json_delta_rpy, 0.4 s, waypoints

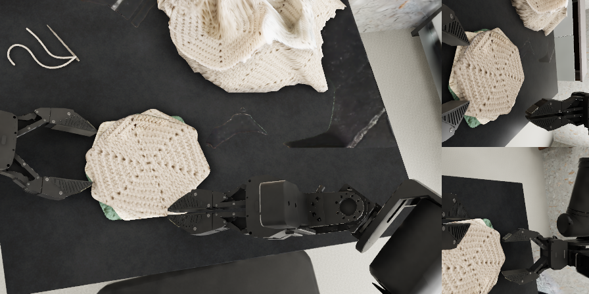R 237 92 70, 16 77 -62, 98 -20 0, 5. L 353 210 22, -18 -86 -48, -98 21 0, 79. Camera 175 169 734, 22 -23 -95, -20 -96 18

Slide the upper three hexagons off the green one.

{"right": {"position": {"x": 1.7, "y": 5.0, "z": -3.0}, "rotation": {"roll": 0.0, "pitch": 0.1, "yaw": 0.1}, "grip": 0.04}, "left": {"position": {"x": 1.3, "y": -43.9, "z": -1.5}, "rotation": {"roll": 0.2, "pitch": 0.1, "yaw": -2.1}}}
